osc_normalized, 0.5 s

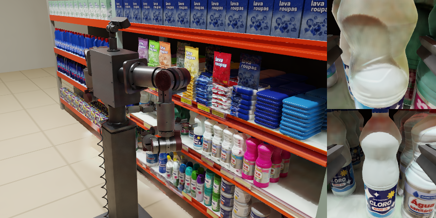R 347 -214 202, 99 5 -9, 5 -100 -1, 78. L 443 198 170, 99 -11 -8, -11 -99 0, 82. Camera -766 -1443 892, 55 76 -34, 81 -59 0

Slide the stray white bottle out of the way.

[0.000, 0.000, 0.000, 0.000, 0.000, 0.000, -0.91, 0.030, -0.007, 0.002, 0.000, 0.000, 0.000, -0.98]
